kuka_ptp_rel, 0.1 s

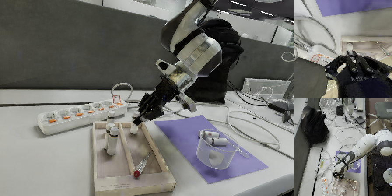R joints -39 42 35 -123 37 153 -127, 558 63 57, 10 59 -80, -99 17 0, 23. Camera 78 330 350, 80 -48 -36, -45 -88 18

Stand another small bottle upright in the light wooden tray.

PTP_REL {A1 0.00, A2 0.02, A3 0.01, A4 -0.01, A5 0.04, A6 0.08, A7 0.01}
GRIP(4.1)
